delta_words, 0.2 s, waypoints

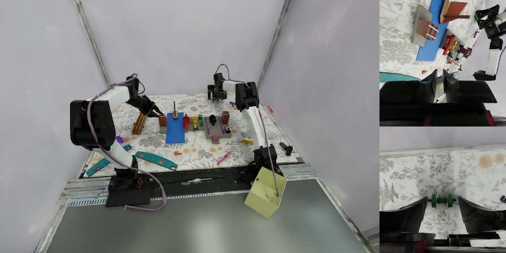R 197 682 1035, -2 70 72, 100 0 3, 85. L -163 530 662, 46 75 48, 62 -65 43, 17. Camera 707, 0 69 73, 100 0 0

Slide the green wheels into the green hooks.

R left 1 down 4 near 2 tipnear 1 open 1 L right 0 tipaway 0 open 1
